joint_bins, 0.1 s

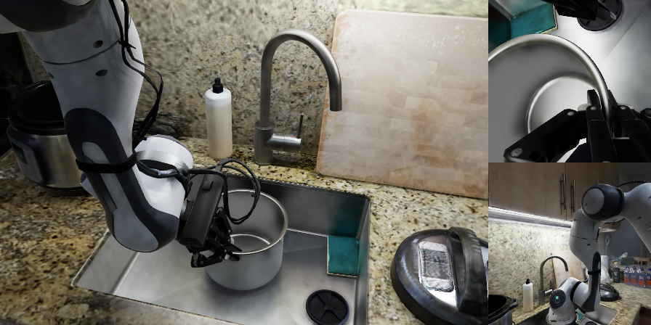R joints 12 28 -12 -134 -96 148 10, 506 -84 125, 28 -59 -76, -94 -1 -34, 11. Camera -55 -287 787, 77 25 -59, 31 -95 0

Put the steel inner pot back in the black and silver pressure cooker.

128 114 128 122 137 125 115 0
